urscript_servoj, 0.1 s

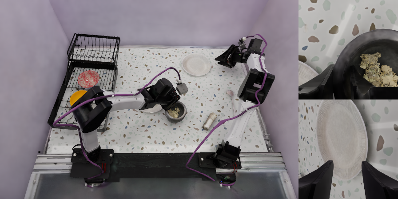R joints -20 144 122 -33 -48 18, 573 -362 79, 61 58 -54, -7 -64 -76, 38. L joints -54 103 63 0 6 5, 266 -81 82, 36 -68 -64, -88 -47 1, 19. Camera -195 32 942, 49 1 -87, 4 -100 1
servoj([-0.3465, 2.5063, 2.1275, -0.5748, -0.8449, 0.3198]) # right
rq_move(144) # right
servoj([-0.9339, 1.7940, 1.0909, 0.0021, 0.1129, 0.0931]) # left
rq_move(199) # left

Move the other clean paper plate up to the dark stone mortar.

servoj([-0.3454, 2.5556, 2.0672, -0.4701, -0.8445, 0.3201]) # right
rq_move(148) # right
rq_move(255) # left
